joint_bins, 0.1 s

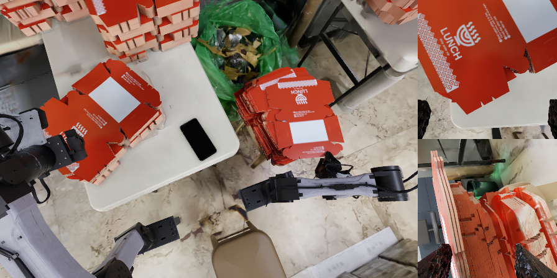R joints -108 158 48 52 -62 37, 40 -578 -9, 75 -51 -42, -33 26 -91, 51. L joints 13 77 100 -83 7 11, 279 277 471, 49 1 -87, 0 -100 0, 94. Camera 42 -11 984, 25 -9 -96, -34 -94 0

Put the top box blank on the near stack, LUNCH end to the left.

128 128 128 128 129 128 136 128 128 128 128 128 128 255
